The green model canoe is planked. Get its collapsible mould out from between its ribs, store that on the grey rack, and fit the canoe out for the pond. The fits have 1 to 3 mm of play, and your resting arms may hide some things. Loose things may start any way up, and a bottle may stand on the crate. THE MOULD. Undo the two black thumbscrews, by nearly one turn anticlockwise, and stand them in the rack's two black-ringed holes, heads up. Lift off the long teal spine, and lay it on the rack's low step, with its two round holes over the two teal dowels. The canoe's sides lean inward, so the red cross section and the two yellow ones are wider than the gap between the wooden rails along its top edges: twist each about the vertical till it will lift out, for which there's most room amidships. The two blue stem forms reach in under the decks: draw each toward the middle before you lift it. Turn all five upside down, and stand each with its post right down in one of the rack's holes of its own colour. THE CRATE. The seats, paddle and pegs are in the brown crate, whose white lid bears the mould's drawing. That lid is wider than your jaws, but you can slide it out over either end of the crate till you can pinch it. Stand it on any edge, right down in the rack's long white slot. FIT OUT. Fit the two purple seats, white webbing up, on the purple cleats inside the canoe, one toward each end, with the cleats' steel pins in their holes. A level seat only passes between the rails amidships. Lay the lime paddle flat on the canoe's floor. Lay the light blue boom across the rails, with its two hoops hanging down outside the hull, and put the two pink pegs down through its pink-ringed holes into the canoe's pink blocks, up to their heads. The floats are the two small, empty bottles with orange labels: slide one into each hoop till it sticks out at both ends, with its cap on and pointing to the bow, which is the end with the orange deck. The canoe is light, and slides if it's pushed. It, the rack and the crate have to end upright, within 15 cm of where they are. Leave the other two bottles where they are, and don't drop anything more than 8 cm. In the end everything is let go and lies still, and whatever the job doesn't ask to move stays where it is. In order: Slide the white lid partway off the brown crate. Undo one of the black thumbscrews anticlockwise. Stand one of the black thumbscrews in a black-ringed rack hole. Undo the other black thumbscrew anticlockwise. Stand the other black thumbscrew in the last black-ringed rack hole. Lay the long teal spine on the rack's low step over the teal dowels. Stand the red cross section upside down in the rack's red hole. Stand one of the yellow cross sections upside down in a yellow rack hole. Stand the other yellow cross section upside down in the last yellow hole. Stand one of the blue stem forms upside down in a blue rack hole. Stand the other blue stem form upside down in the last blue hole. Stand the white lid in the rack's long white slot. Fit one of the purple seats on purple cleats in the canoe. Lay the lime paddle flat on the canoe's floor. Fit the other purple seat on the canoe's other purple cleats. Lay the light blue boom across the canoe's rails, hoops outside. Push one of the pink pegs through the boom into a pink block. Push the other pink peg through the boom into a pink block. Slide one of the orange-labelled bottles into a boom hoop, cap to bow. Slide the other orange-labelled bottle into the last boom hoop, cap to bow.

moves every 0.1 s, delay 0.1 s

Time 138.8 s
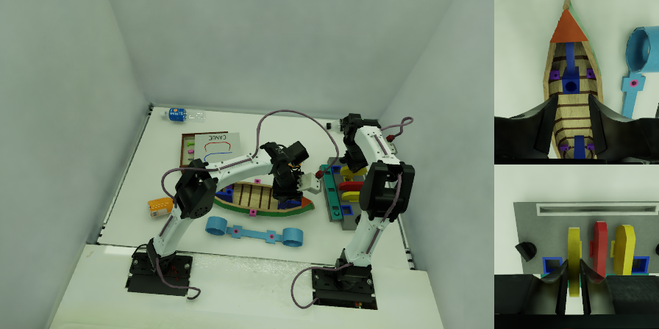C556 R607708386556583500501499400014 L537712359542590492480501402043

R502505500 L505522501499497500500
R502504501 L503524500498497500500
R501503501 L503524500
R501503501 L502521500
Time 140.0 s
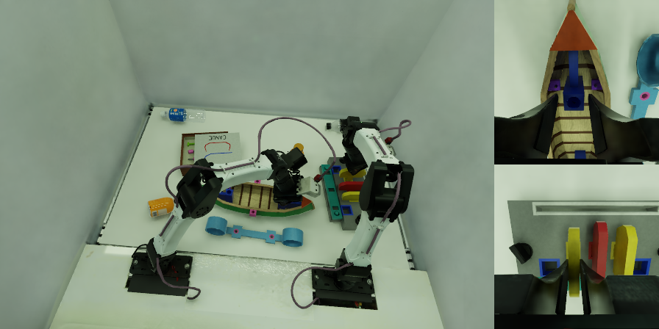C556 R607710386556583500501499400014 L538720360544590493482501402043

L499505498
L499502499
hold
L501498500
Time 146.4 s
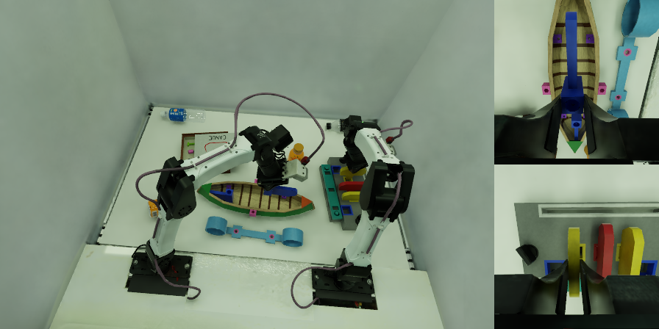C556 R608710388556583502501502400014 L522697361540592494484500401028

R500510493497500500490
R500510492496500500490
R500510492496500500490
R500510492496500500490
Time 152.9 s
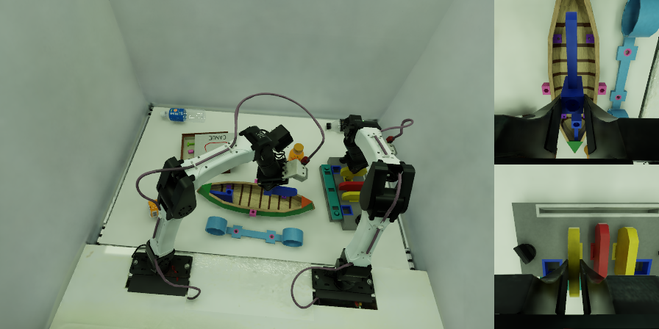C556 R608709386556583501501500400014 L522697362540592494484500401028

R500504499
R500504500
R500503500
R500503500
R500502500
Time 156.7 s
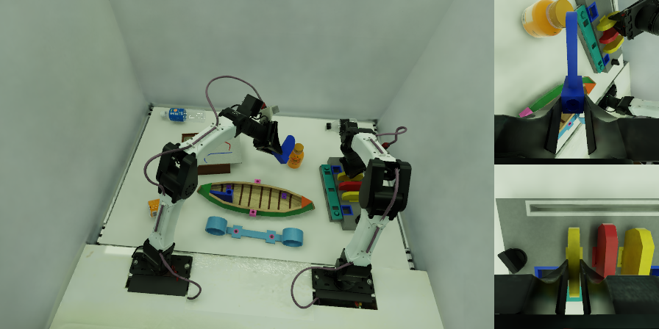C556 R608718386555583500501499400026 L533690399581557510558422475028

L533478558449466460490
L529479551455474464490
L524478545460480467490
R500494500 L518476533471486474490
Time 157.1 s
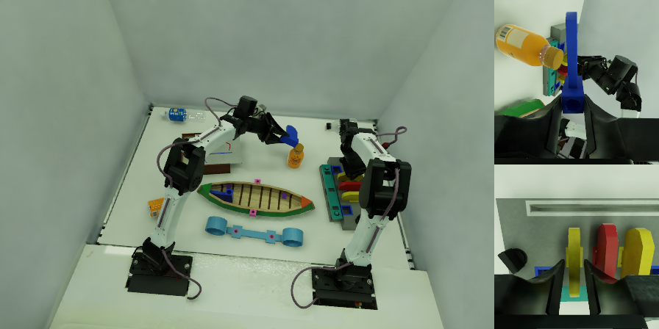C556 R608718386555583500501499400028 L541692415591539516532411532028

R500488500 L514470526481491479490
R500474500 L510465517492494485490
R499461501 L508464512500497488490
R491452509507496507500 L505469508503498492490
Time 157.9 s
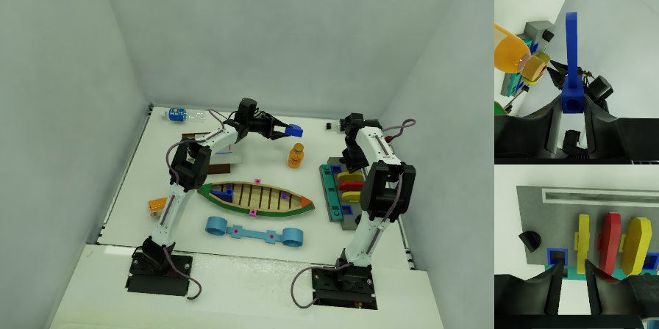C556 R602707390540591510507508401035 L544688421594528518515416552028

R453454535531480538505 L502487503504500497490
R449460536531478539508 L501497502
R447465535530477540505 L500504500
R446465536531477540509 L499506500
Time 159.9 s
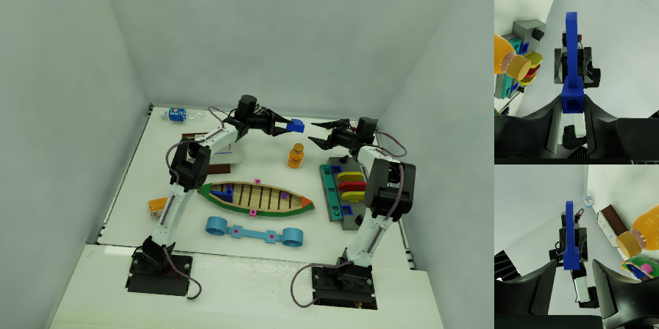C556 R563688419429528564488585449052 L545684421595524519512413549028

R495494498503497501500
R497497499
hold
hold
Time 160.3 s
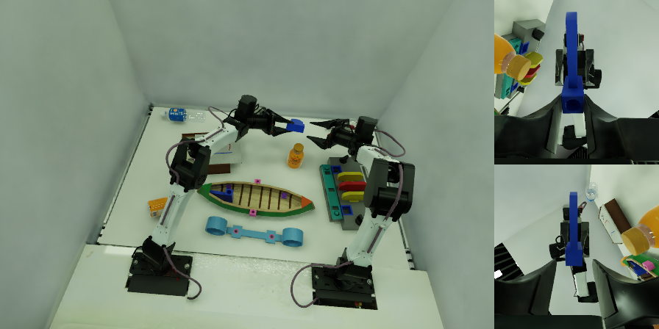C556 R562686419426525563488587452052 L545684421595524519512413549028

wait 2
R496501502499500500500
R491500503499499501500
R486500504500498501500
R483499505
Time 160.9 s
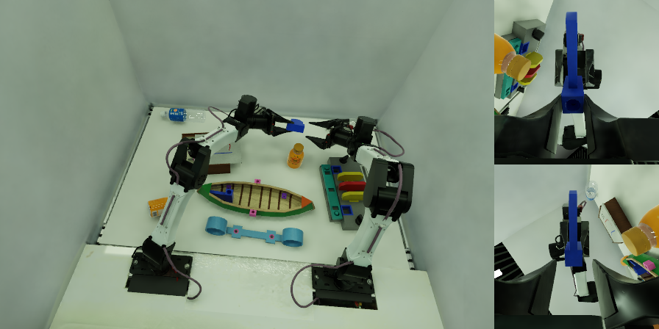C556 R559686419425525561488586450052 L545684421595524519512413549028

R484496506
R486494506
R490494507
R493495508502503499500
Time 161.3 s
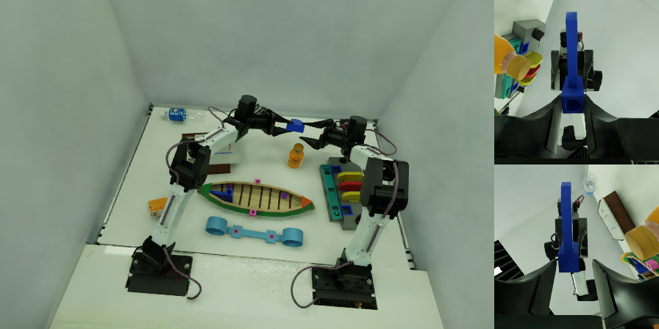C556 R553686419423524558489586450052 L545684421595524519512414549028

R497496507501503499500
R500496507501503499500
R502497507501503499500
R503497507501503499500
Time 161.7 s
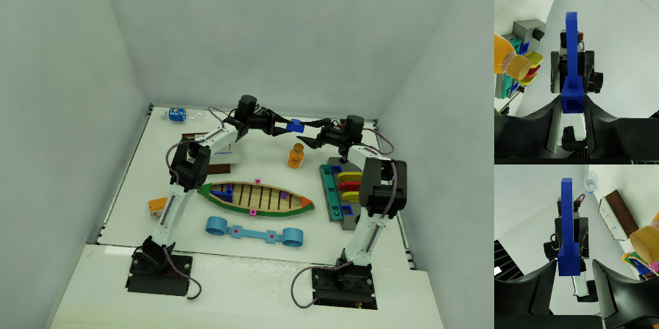C556 R552686419423524559489586450052 L545684421595524519513414549028

R503497506501503499500
R503496506502503499500
R503496506502503499500
R502496505
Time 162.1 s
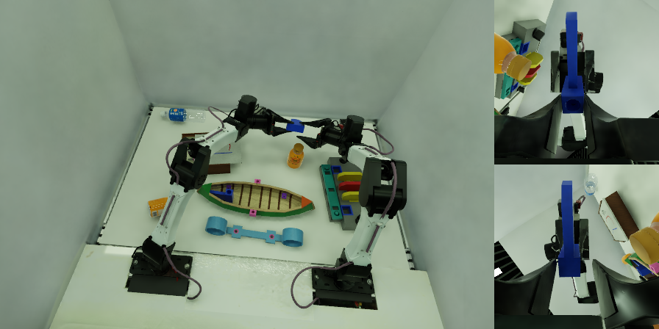C556 R552686420423524560488586450052 L545684421595524519513414549028

R501496503
R501496502
R500497501
R500497501
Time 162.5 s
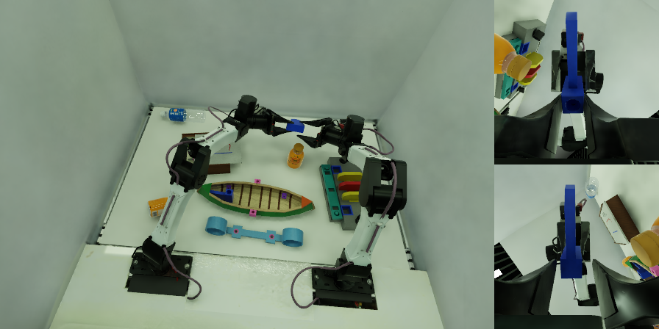C556 R553686420425524561488586451052 L545684421595524519513414549028

R500497500
R500498500
hold
hold
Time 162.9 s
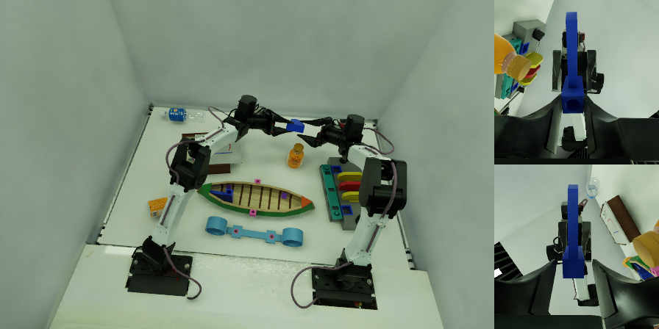C556 R553686421425524561488586451052 L545684421595524519513414549028

hold
R500499499500499500460
R500499499500499500460
R500499499500499500460
R500500499499499500473
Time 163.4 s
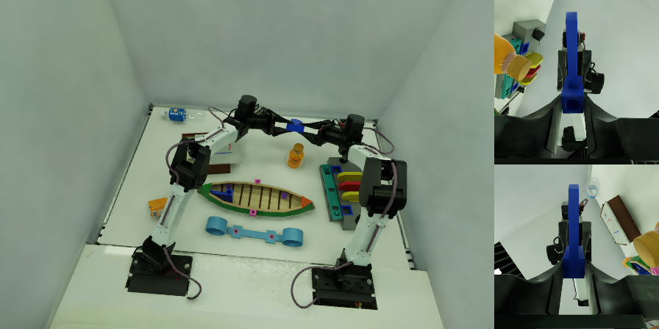C556 R553686421425524561488587451028 L545684421595524519513414549028

R500500499499499500472
R500500499499499500472
hold
hold
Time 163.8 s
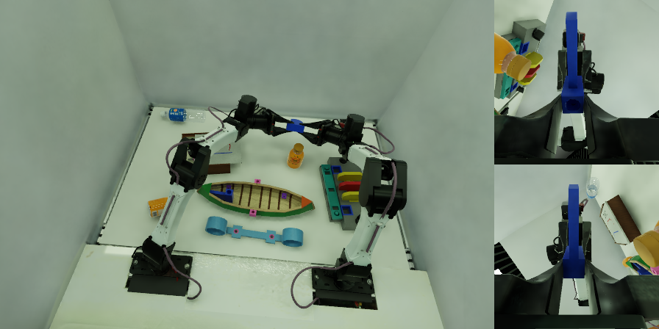C556 R553685421425524561488586451028 L545684422595524519512414549028

L500500500501500501522
L500500500501500501522
L500500500501500501521
hold
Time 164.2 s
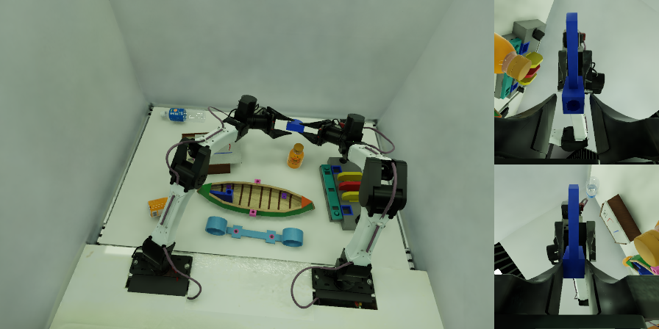C556 R552685421424524561488586451028 L545685422595524519513414549048

hold
hold
L500498500
L493497501
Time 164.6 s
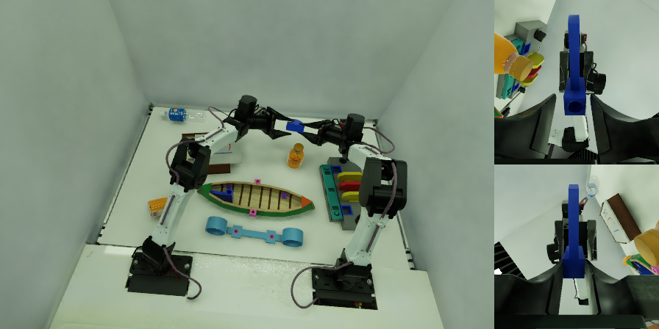C556 R552685421424524560488586450028 L544685421595525519513414549049

L486497502
R504501498502499495490 L471497502502501500500
R508500496502497490490 L457496502503501501500
R521500491505493477490 L447495482521508509500
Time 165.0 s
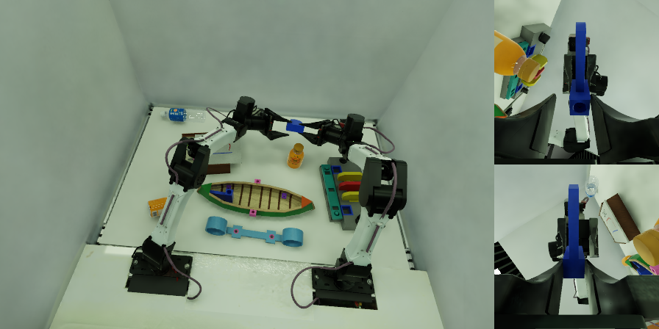C556 R552686420424526560490586450028 L541689423594527519515415550049

R532495487509489466490 L444493462540515517500
R546500480511486454490 L447492442555525523500
R553513470508484446490 L451492433563533526500
R554529462505483441490 L453500431565540527500
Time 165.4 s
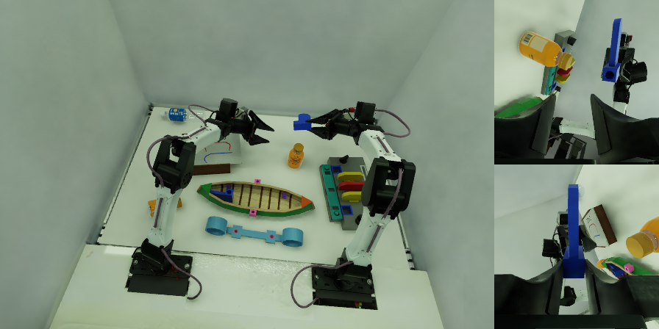C556 R561680420429540558521590463028 L523693416590538519534408522049

R555539458502482438490 L449513433563543528500
R557546457500482437490 L446524432561547528500
R562544459501482436490 L442528430560550528500
R565537462505481435490 L439526429560554526500
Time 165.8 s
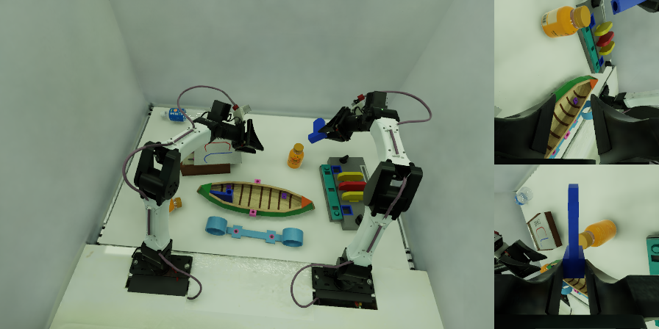C556 R574686412451570552571567477028 L511694398586550511549424458049

R567527465508481434490 L437523429560559523500
R557525469508484444490 L437522429559564519500
R547522481510487454490 L436523428557568517500
R531524495509491469490 L449530440545558513500
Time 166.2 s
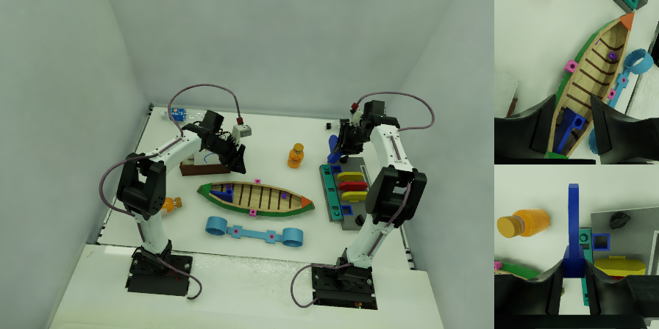C556 R590698401484587548597521493028 L497700381578563501529464411049

R521528502507495480490 L461535452534547509500
R513521506506498488490 L477531467522533505500
R509513507506500492490 L491522485512518502500
R506505506506500494490 L498510495506509500500
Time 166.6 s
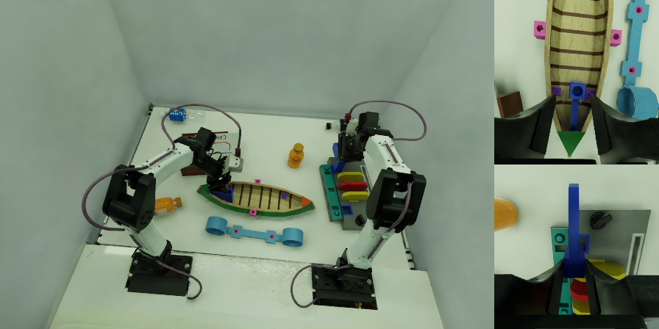C556 R596708400496587550600504501028 L485711368569571489489497401049

R504502503504501495490 L500504497503504499500
R503501500503501496490 L500502497
R503500499502501496490 L500502495
R502500498501501497490 L500502494
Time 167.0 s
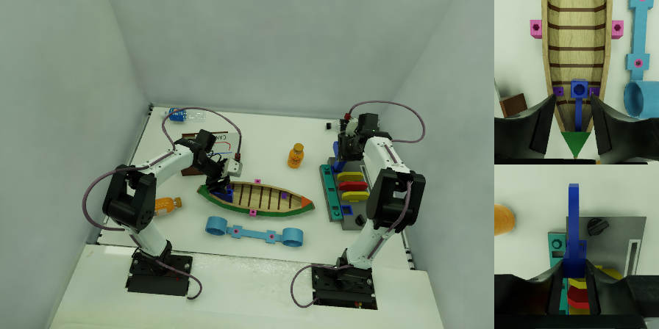C556 R596708401497585552600502502028 L485711369569572490485501401049

R502500497501501497490 L500502493
R502500497501501497490 L500501494
R501498497 L501499496
R501494499 L501497498
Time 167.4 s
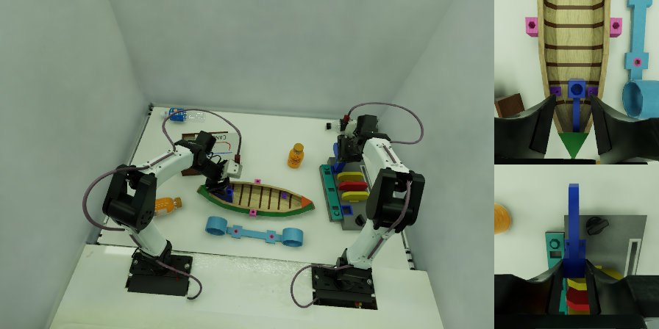C556 R597711400499586551600500501028 L484712368569572489485499401049

R501491501 L502497498
R501493502 L501497499
R500497501 L502497498
L501497499
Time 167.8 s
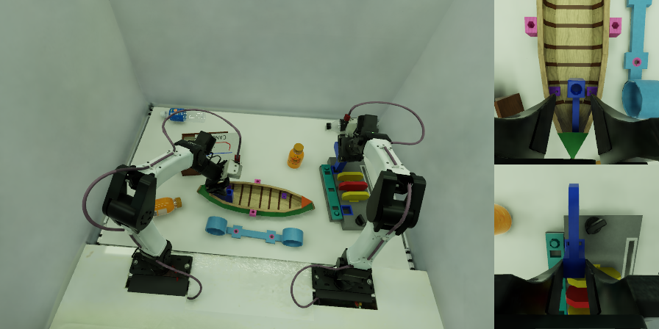C556 R597708401500584554600499501028 L484712368569572489485500401049

L502498499
hold
hold
hold
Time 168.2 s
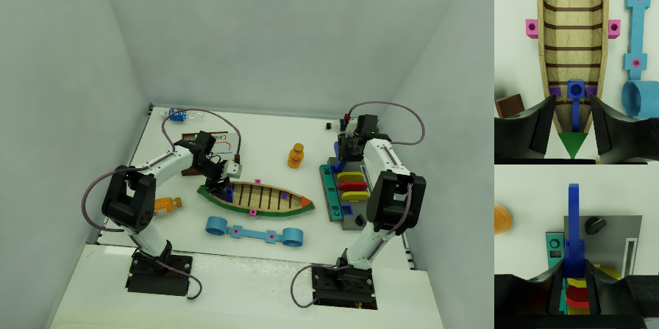C556 R597708401500584554600499501028 L485712367570571489485500401049

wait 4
R500503500 L502505498500501501500
R500505500 L504510496
R500506500 L504515496499502501500
R499508499 L505518495
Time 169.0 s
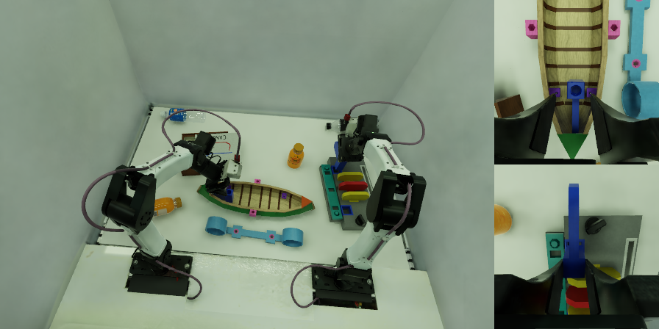C556 R597708401500584554600499501028 L485713367570571489485499401049

R499508499 L506519498
R499509499 L506522498
R499510499 L506522499
R499511499 L506520499
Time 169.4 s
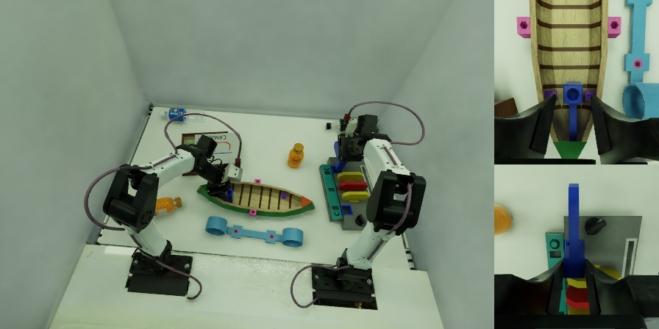C556 R597708401500584554600499501028 L486717366570571488484499401049

R499511499 L505514500
R499512499 L504511500
R499511499 L503508500
R499510499 L502508499
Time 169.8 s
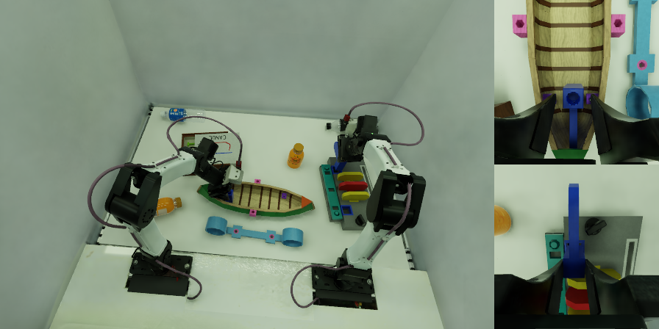C556 R597709401500584554600499501028 L486719367570571489484500401049

R499510499 L502508498
R499510498 L502508497
R499510498 L501507497
R499509498 L500505498
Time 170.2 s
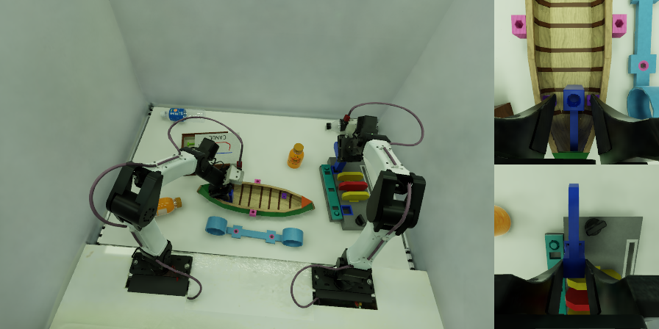C556 R597709401500584554600499501028 L487720366570571488483499401049

R499506499 L499502500
R499504501
R499503500
R500503500
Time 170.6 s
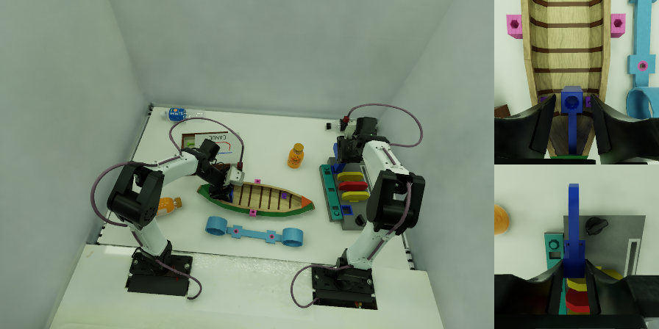C556 R596711401500584554600499501028 L487721366569571487483499401049

hold
hold
hold
hold
R501501500 L500500500501500501460
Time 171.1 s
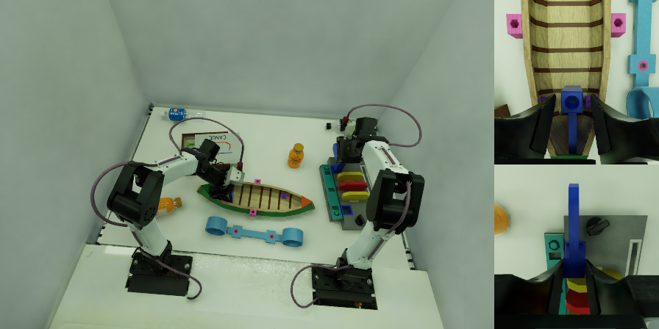C556 R596711401500585553600499501028 L487721366569571487483499401049

R501503500 L500500500501500501460
R501503500 L500500500500500500462
R501503500 L500500500500500500472
R501504500 L500500500500500500472
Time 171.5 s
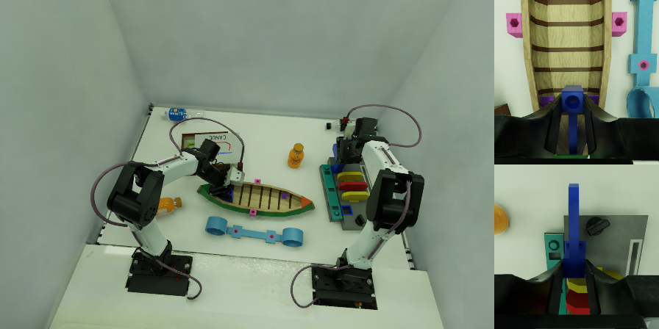C556 R596712400500585553600499501028 L487721366569571488483499401028

R501504500 L500500500500500500472
R501505500
R501506500
R501505500
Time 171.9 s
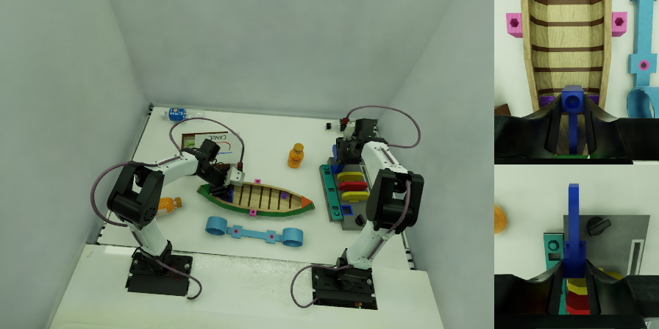C556 R596713400500585553600499501028 L487721366569571488483499401028

R501503500
L503498499
L507497499
L517496499500500499490
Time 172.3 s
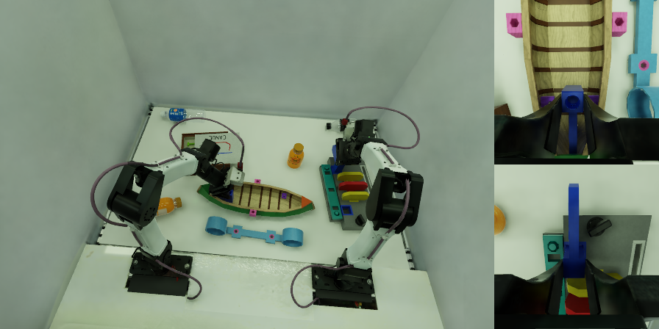C556 R596714401500585553600499501028 L487721366569572488483499401028

L527494499
L534493500500499498490
L537491504501497497490
L530477507501496497490
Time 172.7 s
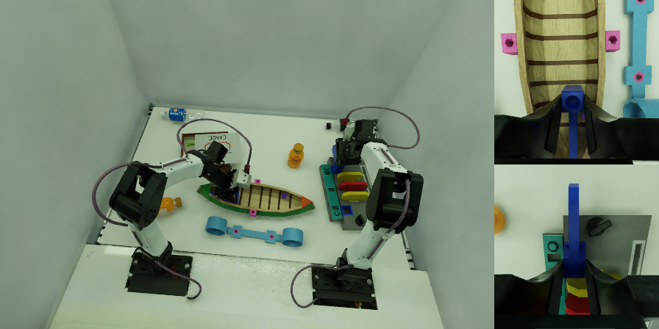C556 R596714401500585553600499501028 L495721363568571486482498402028

L523463509501497497490
L516447511502497497490
L511437510502497498490
L506439504
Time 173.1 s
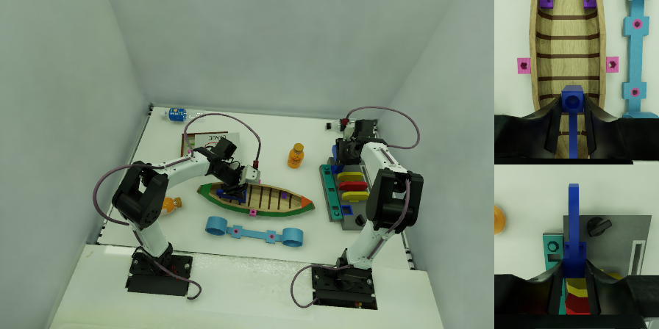C556 R596714401500585553600499501028 L500714364569571487484498401028

L503442499
L500454497
L499464497
L499474498
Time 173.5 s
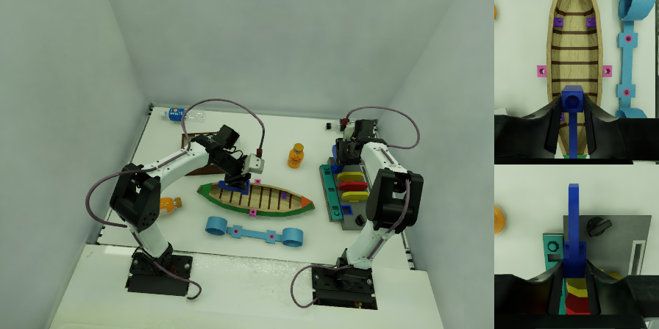C556 R596714401500585553600499501028 L502701365569571488485498401028

L499479499
L501480501503500497490
L502480502504500497490
L503480503504500497490
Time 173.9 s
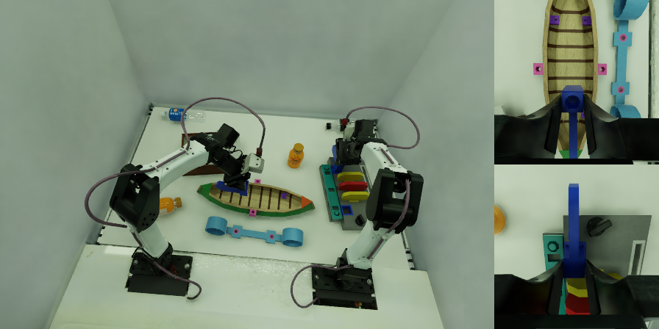C556 R596714401500585553600499501028 L501701364568572486485496401028

L503480504504500497490
L503481503504500497490
L502486503503500497490
L501494501
